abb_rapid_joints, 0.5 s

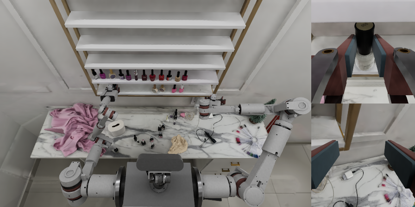R joints 31 64 -14 -116 61 107 94, 527 -379 466, 72 -49 -49, -39 -87 30, 59. L joints 28 90 -59 -114 -1 116 -31, 609 286 469, 87 0 -49, 0 -100 -1, 21. Camera -114 18 1359, 55 0 -83, 0 -100 1
T_ROB_R: MoveAbsJ [31.1,63.5,-14.3,-115.8,61.2,107.4,94.1], vmax, fine, tool0;
T_ROB_R: g_MoveTo 59.3;
T_ROB_L: MoveAbsJ [27.9,89.6,-59.3,-114.4,-0.9,115.9,-31.0], vmax, fine, tool0;
T_ROB_L: g_MoveTo 20.7;

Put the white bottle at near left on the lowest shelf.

T_ROB_R: g_MoveTo 59.6;
T_ROB_L: MoveAbsJ [29.1,90.5,-59.9,-113.0,0.7,114.6,-29.7], vmax, fine, tool0;
T_ROB_L: g_MoveTo 0.0;
